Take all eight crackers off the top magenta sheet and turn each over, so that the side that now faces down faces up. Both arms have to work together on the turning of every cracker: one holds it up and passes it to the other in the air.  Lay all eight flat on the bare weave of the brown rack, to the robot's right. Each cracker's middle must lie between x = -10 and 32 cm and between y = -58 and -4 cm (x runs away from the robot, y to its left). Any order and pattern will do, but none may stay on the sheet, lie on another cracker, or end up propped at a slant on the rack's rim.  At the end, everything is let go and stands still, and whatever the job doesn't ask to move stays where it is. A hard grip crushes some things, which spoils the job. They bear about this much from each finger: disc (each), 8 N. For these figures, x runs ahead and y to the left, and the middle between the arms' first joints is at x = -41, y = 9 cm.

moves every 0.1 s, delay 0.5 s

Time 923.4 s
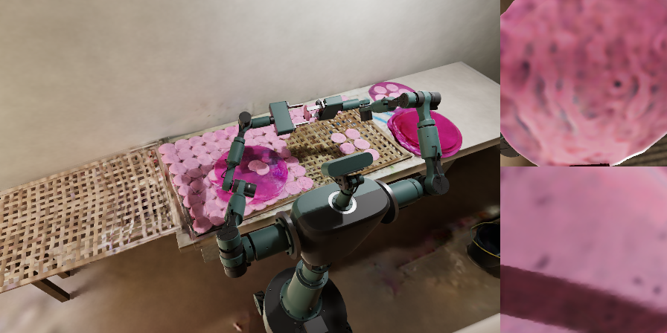C549 R571715518402508480499592539065e658667477 L568716518597495522477461589082e485741433

hold
R499516495500500494500e495499498
R501559485500499478500e480496492
R516606475501498458500e462495484
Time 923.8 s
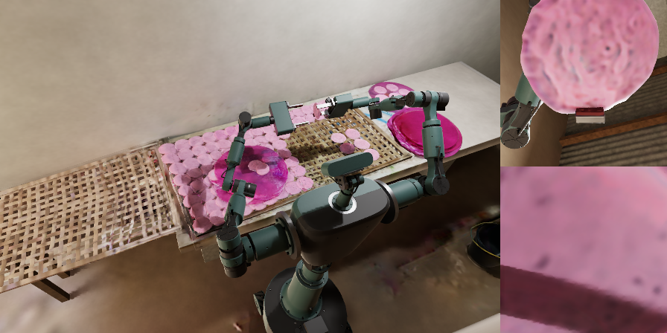C549 R580715521402507481499592539065e662666477 L568716518597495522477461589082e485741433

R549630471505498444500e449494475
R589625478510499438500e444497469
R619593491513499438500e446500465
R627551502515499445500e453503465
R610517508514499457500e463504470
R566500507509500475500e479503481
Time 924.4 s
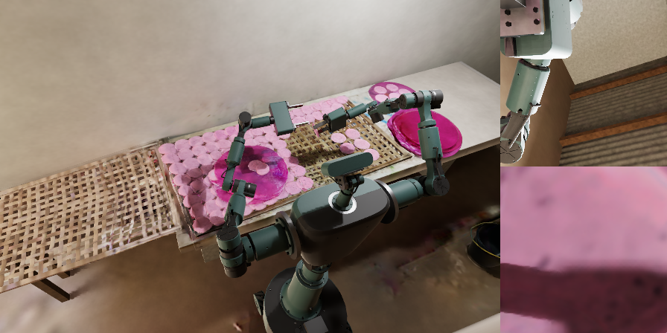C549 R589755511422559479548577542065e650665471 L568716518597495522477461589082e485741433

R524498503503500491500e492501493
R502500500
hold
hold
